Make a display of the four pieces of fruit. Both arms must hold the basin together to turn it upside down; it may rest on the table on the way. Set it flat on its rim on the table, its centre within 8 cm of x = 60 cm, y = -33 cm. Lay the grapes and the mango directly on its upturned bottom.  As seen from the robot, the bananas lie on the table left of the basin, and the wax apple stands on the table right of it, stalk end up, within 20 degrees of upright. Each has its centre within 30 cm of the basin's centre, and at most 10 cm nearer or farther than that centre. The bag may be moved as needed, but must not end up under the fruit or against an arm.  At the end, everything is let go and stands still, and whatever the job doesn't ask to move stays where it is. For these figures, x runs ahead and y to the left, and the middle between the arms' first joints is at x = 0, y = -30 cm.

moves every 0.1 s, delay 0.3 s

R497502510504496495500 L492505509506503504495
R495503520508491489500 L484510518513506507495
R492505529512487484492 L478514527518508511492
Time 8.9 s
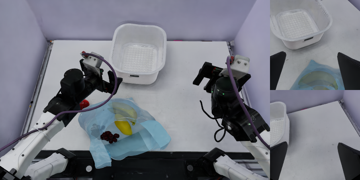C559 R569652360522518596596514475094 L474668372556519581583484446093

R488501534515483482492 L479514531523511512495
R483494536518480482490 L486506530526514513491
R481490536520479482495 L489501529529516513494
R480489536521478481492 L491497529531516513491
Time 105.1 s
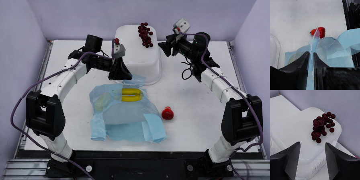C559 R527668415429508570569488571048 L494681377596529493498481402006

R506518439482474497500
R506515438483474498500
R502510439485475499500
R498506441486475500500
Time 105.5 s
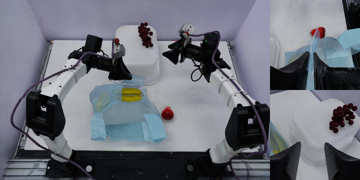C559 R530670402416517552552496585046 L494681377596529493498481402006

R491504446489479500500
R488503451490484501500
R487504457491488501500
R485502462492490502500
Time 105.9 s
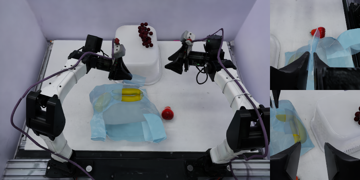C559 R530675389408524532534504594046 L494681377596529493498481402006

R487504467492492502500
R490505472492493501500
R492504476492494501500
R493502478493495501500
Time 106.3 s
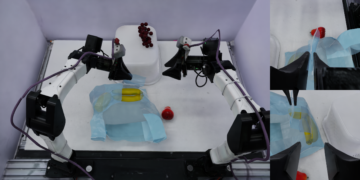C559 R526676381406525522524506597046 L494681377596529493498481402006

R494503478493495501500
R494503477492496501500
R495502479493496501500
R497501482493497501500
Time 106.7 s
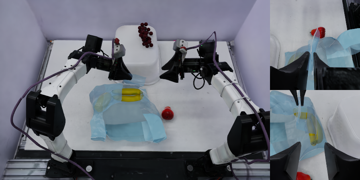C559 R523677378405526518521508597046 L494681377596529493498481402006

R499500485494497501500
R500500487494498501500
R500500487493498501500
R500500487493498501500
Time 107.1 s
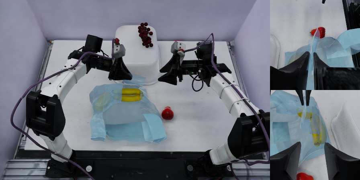C559 R522678376405526516519508598046 L494681377596529493498481402006

R500500487494498501500
R500500487494498501500
R500500488494498501500
R500501492495498501500
R500502495497499501500
R500502498
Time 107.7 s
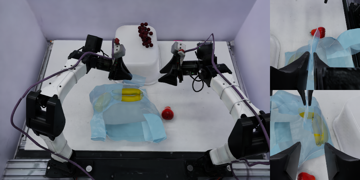C559 R522677374405526515518510598046 L494681377596529493498481402006

hold
R500499502
R500498503
R500498503
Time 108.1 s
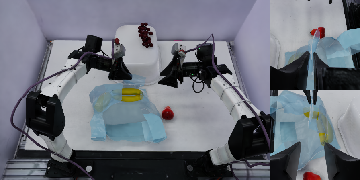C559 R522678372404526513517515597046 L494681377596529493498481402006

R500498503
R500498503
R500498503
R500499502
R500499502
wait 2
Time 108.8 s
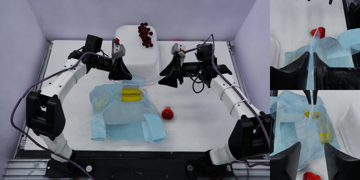C559 R522678372404526513517515597046 L494681377596529493498481402006

hold
hold
R488504501499501500495
R476508502498502500495
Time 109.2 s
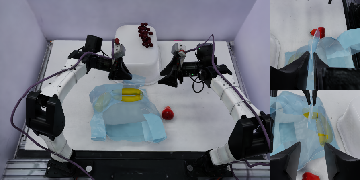C559 R522677372404525513517514598046 L494681377596529493498481402006

R466512502497503500495
R465513505497505499500
R475511510498506499500
R480511513499507499500
R483513514498507498500
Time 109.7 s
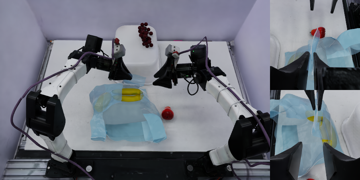C559 R514679370404524510514516598040 L494681377596529493498481402006

R484515512498506498500
R485514510498506498500
R489512510499506498500
R490511510499505498500
